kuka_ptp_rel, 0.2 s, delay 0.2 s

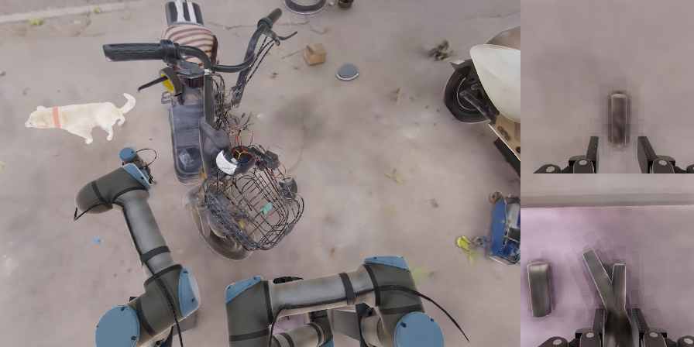R joints 10 -184 -127 41 91 92, 81 -90 56, 0 0 -100, 14 -99 0, 26. L joints -57 -182 -52 -37 89 -84, 704 676 46, -1 0 -100, 89 45 0, 37. Camera 77 21 1467, 43 1 -90, 2 -100 0

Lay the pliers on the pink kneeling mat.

R: PTP_REL {A1 0.01, A2 -0.22, A3 0.27, A4 -0.04, A5 0.00, A6 0.01}
R: GRIP(4.8)
L: GRIP(36.5)
